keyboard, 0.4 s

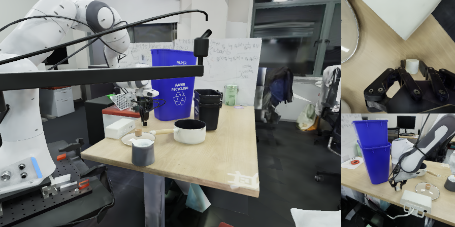R -156 414 1175, -1 100 0, -38 -1 93, 41. Camera 434, 0 29 96, 100 -1 0

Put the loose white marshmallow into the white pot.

> d1 x18
